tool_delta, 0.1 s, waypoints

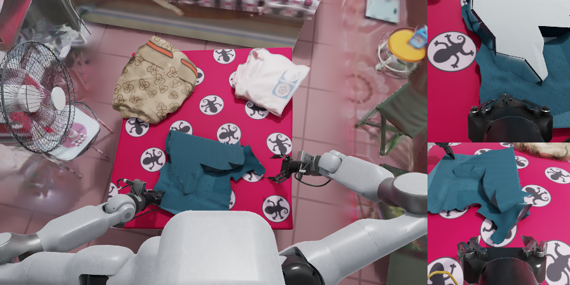R 228 1193 299, -62 77 15, 25 1 97, 87. L -222 1246 202, 34 88 33, 89 -19 -41, 0. Camera 1277, 0 94 33, 100 0 0

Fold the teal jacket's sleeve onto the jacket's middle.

R489502508501500498501 L494500502500498500500
